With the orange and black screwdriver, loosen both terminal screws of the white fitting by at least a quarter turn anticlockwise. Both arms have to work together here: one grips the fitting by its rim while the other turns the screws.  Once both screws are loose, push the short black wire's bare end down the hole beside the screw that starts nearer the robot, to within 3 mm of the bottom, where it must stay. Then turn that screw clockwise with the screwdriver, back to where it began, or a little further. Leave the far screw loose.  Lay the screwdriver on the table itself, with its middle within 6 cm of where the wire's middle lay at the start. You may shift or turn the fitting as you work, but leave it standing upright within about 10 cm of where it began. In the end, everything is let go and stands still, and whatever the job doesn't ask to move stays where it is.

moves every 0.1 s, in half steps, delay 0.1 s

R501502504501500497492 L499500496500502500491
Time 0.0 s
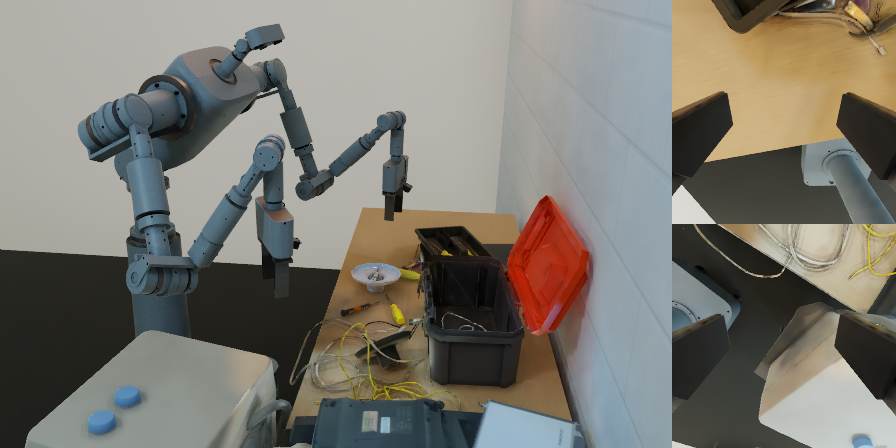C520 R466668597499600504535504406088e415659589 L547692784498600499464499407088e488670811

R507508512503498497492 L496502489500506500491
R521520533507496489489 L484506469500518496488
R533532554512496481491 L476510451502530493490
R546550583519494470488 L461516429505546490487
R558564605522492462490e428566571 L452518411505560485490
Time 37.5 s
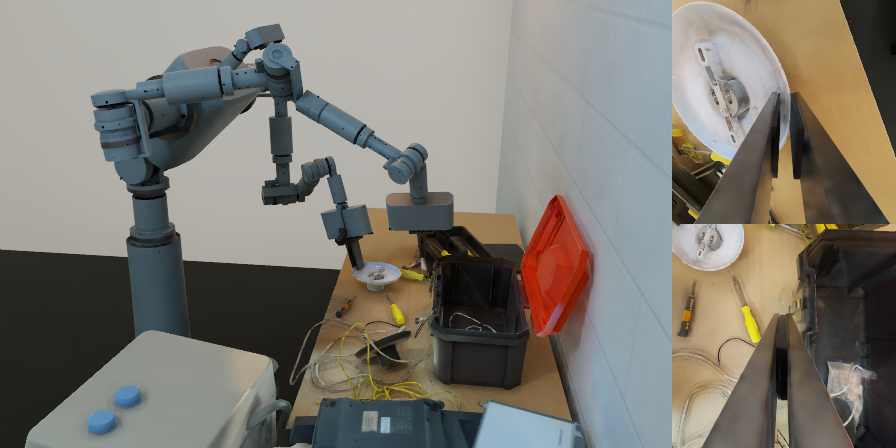C520 R556673657513592537598492483000e469567651 L517711722526594480427533560007e467680808

R561508497e514596405
R531508497e507562433
R506506493
hold
hold
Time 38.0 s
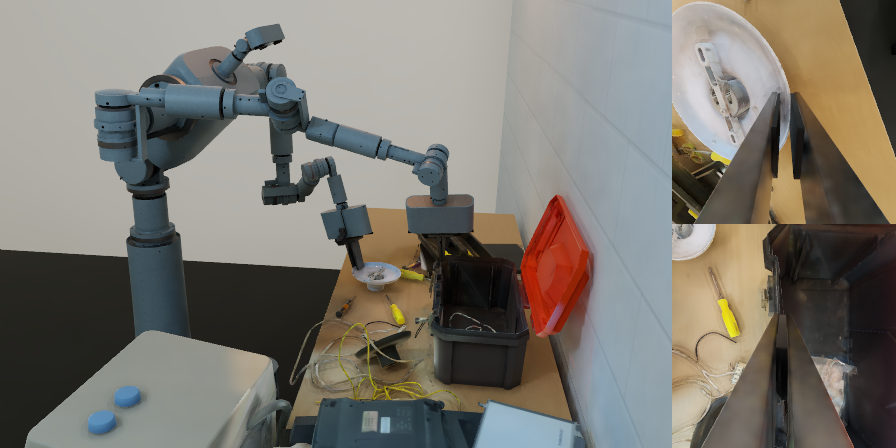C520 R566675654513593535598492483000e471582637 L517711722526594480427533560007e467680808

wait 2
R500500504e501504497
R503502509e501514491
R505506513502496499500e501528480
R506510517502494499500e500542472
R508510516501496497500e498550467
R509506518503496497500e495554470
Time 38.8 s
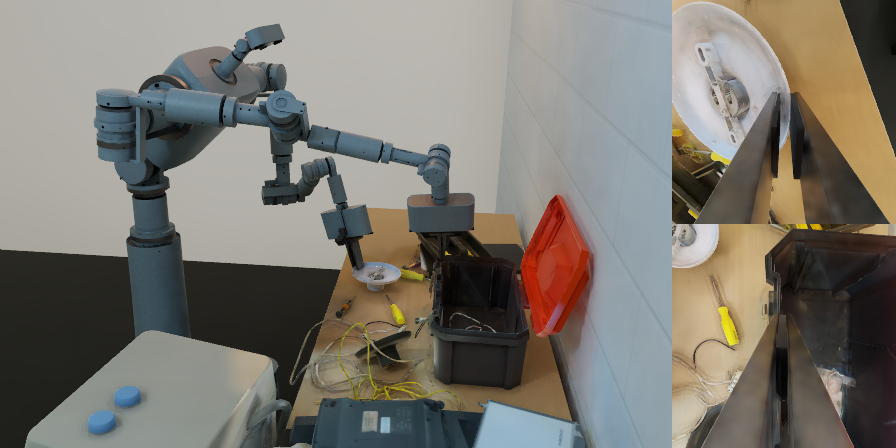C520 R567675659513592537599492487000e471589633 L517711722526594480427533560007e467680808

R505508509499496496500e493560464
R506506504498498494500e489572459
R508498499501502491500e485576459
R501502491499502492500e482570464
R500500483499504492500e480564469
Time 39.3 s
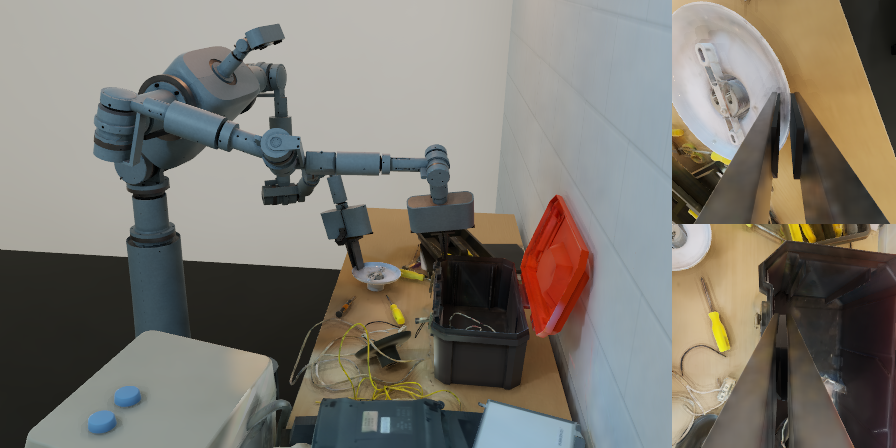C520 R569676661518592536598486488000e468605624 L517711722526594480427533560007e467680808

R498496482497504492500e479558472
R494496479497506492500e478552474
R495496481497506492500e479546478
R496500482496504495500e484534485
R497500491e490518491
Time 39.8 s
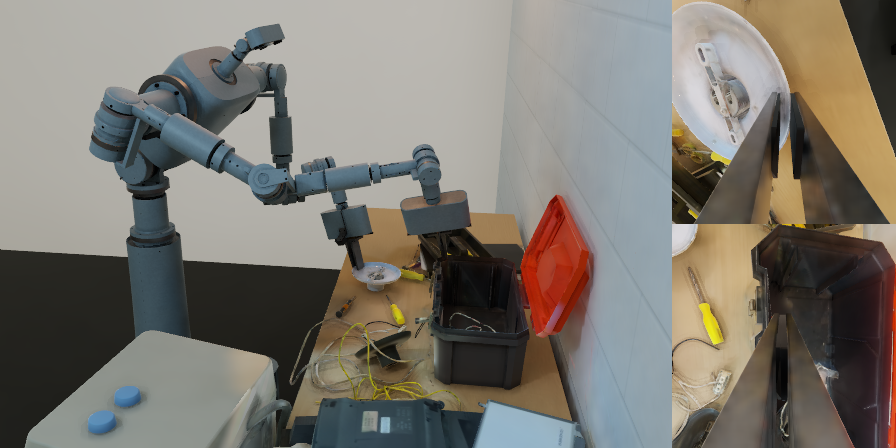C520 R568674657526591533596479485000e463618618 L517711722526594480427533560007e467680808

R499500496e496510495
hold
hold
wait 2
R506510504500500496500
R514520510499500492500
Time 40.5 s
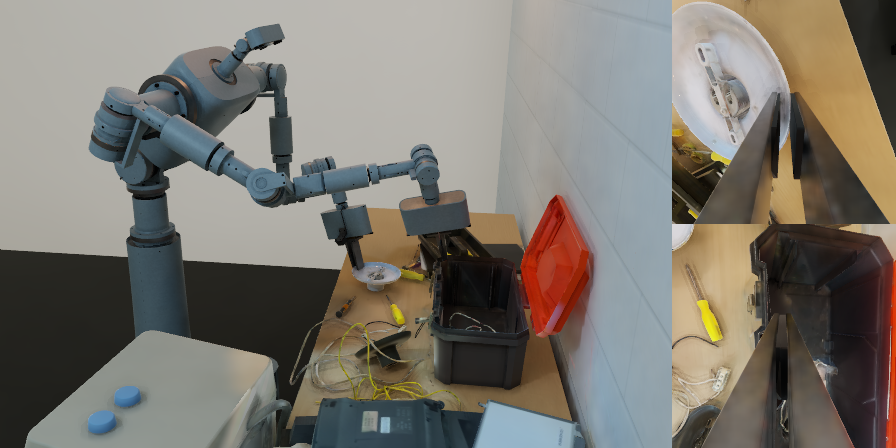C520 R568675656527591532596477484000e463620617 L517711722526594480427533560007e467680808

R521538518498500490500
R530548523498500488500
R521546518497502492500
R511540513498500494500
R504528505
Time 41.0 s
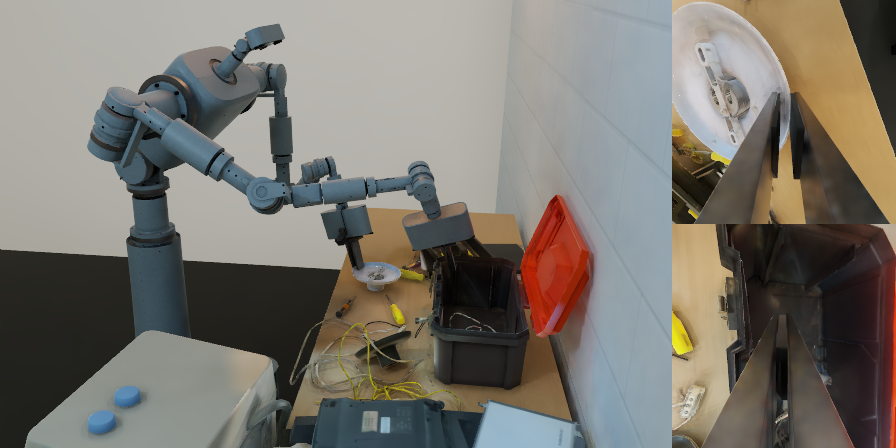C520 R574684658535588530593468483000e461625620 L517711722526594480427533560007e467680808

R499516503
R498506501
hold
hold
hold
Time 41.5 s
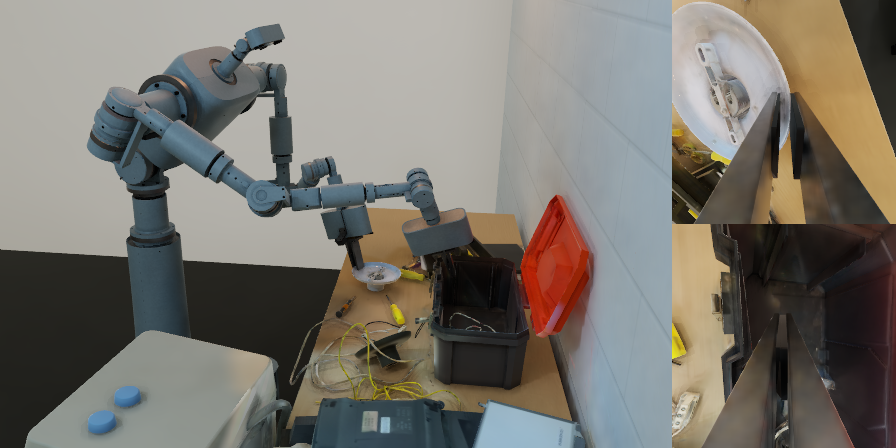C520 R574687659536588530593468483000e460627620 L517711722526594480427533560007e467680808

hold
R498504501
R494510502
R488518502
R485522501
R484516504
R484510502
R480506503
